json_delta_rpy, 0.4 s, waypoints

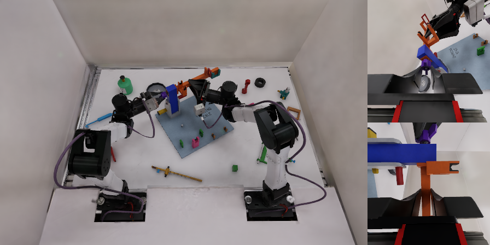R 465 14 196, 30 95 0, 0 0 100, 24. L 402 140 195, 49 -87 0, -72 -40 -57, 25. Camera -169 41 950, 50 1 -87, -1 -100 -1

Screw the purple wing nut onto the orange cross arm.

{"right": {"position": {"x": -6.8, "y": 8.2, "z": 1.0}, "rotation": {"roll": 0.0, "pitch": 0.0, "yaw": 2.4}, "grip": 0.00}, "left": {"position": {"x": 0.8, "y": -4.5, "z": 1.5}, "rotation": {"roll": 30.3, "pitch": -42.4, "yaw": -11.4}, "grip": 0.00}}
